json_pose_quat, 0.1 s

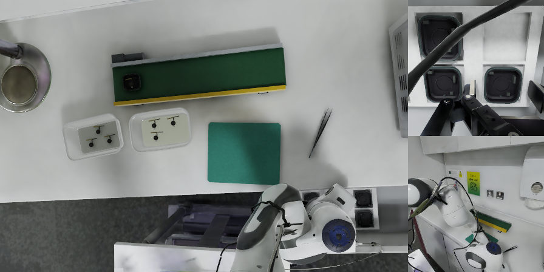R 333 -371 -137, -1 0 -100, -8 100 0, 69. Camera 549 -210 917, -1 17 -99, 0 -99 -17
{"arm": {"position": [0.333, -0.371, -0.137], "rotation": [0.003, 0.038, -0.999, 0.002], "gripper": 0.069}}

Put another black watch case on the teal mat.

{"arm": {"gripper": 0.068}}
